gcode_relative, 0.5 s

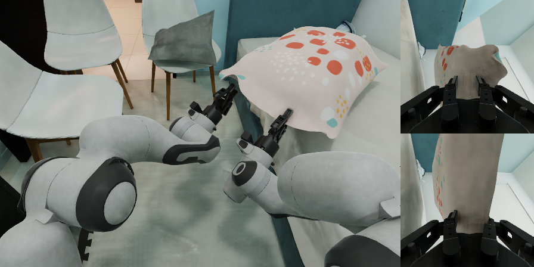R 533 -341 538, 60 -66 46, -31 34 89, 39. L 705 -184 536, 58 -68 45, -29 34 89, 32. Camera -6 9 1008, 71 -7 -70, -9 -100 1

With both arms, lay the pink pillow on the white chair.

T1 G91 G1 X-34.1 Y98.0 Z29.1 A-0.1 B0.1 C2.2 S0.0
T2 G91 G1 X-39.3 Y103.6 Z29.7 A-0.2 B-0.2 C2.2 S0.3
